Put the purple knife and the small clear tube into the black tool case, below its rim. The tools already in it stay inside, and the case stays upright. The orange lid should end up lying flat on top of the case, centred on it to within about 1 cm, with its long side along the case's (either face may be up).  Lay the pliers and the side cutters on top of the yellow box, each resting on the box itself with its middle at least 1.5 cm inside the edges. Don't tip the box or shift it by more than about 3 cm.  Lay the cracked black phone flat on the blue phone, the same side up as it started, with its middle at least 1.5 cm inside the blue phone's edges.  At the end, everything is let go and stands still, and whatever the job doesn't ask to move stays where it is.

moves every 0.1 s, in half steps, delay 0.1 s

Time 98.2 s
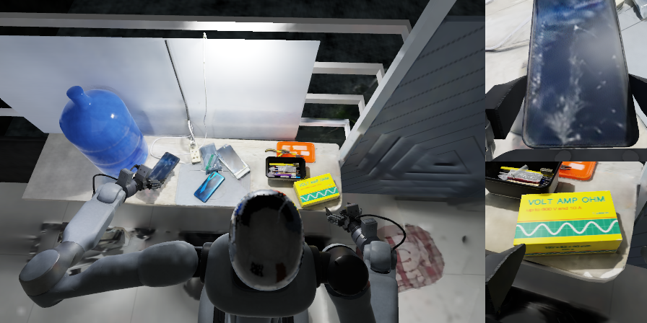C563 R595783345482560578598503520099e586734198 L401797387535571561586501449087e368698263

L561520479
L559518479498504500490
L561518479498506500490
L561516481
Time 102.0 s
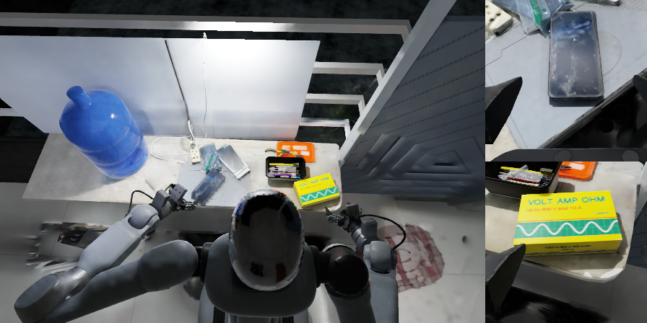C563 R595783345482560578598503520099e589735200 L441791362541571558580502440097e372697247

R489504519498490498500
R476508541496478494500
R471510551496474492493
R471512551496474492493e609498564
R471512549494474494492e612486570
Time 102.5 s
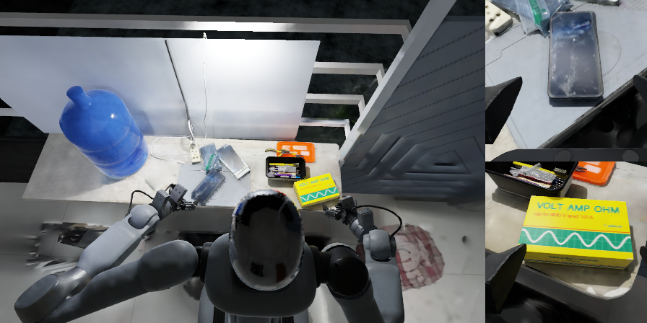C563 R590784355473562573593499536094e603737209 L441791362541571558580502440097e372697247

R471514547494474492495
R473514549494474492494
R473514549494474494500e593478591
R475512551496474494494e593466597
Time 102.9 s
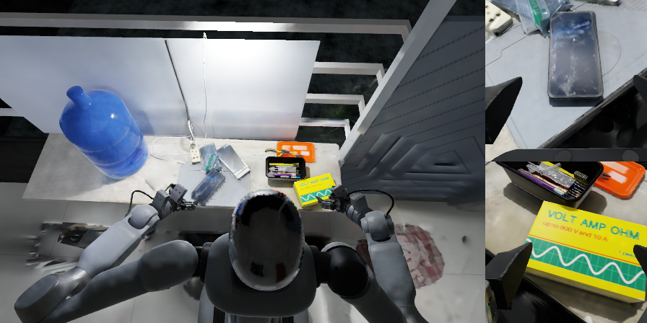C563 R583786365463567565585496553087e622734226 L441791362541571558580502440097e372697247

R475514549494474492500
R475514549494474492494
R475512549494474492500
R475514549494476492494e558446613
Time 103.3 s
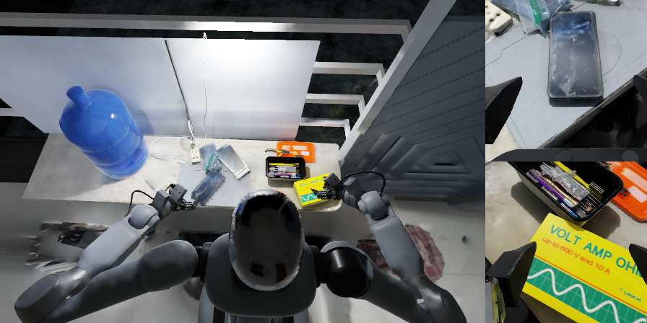C563 R578788375455571554573494568081e636728246 L441791362541571558580502440097e372697247

R475512551496476492500e546450613
R479516547495474490494
R475516547494474492500
R475512553496476494494
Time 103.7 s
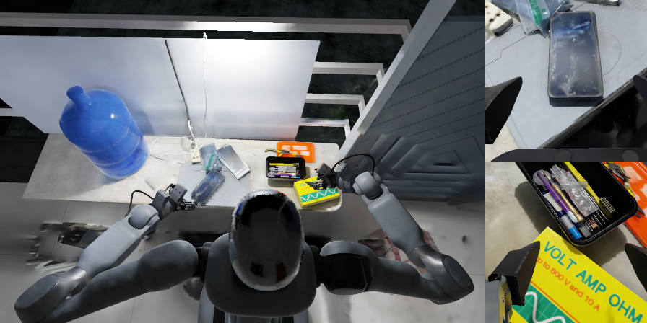C563 R572790384450575543558492581075e642725267 L441791362541571558580502440097e372697247

R473512555496476494500
R475510555494476492494
R475510555494476494500
R475510555496476494494
